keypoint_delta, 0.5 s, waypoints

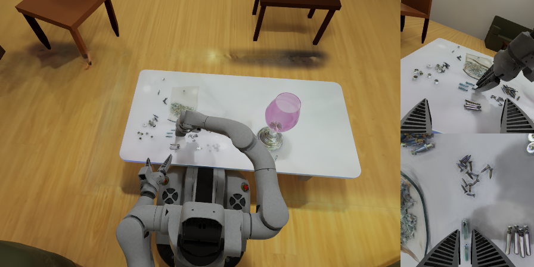R -120 1304 698, -23 93 27, -9 25 -96, 19. L -202 1201 492, 10 39 92, 94 -33 3, 119. Camera 1333, 1 88 47, 100 -1 0

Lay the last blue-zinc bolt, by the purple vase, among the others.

R668448454545523452504503454 L500500500496501500504499500
